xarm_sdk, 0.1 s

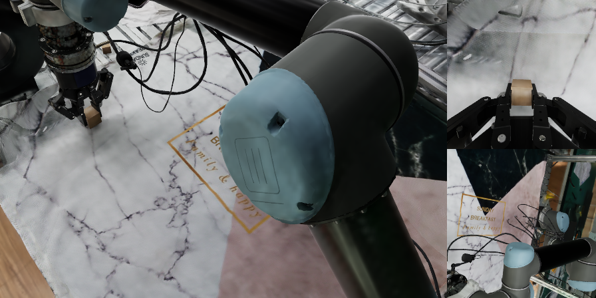R 760 200 20, 0 0 -100, 10 -100 0, 30. Camera 140 395 728, 43 -41 -81, -65 -76 4
arm.set_servo_cartesian([760.3, 199.8, 20.1, -180.0, -0.2, 5.6])
arm.set_gripper_position(287)

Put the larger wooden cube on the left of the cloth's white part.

arm.set_servo_cartesian([760.4, 199.8, 20.1, -179.9, -0.1, 5.7])
arm.set_gripper_position(674)
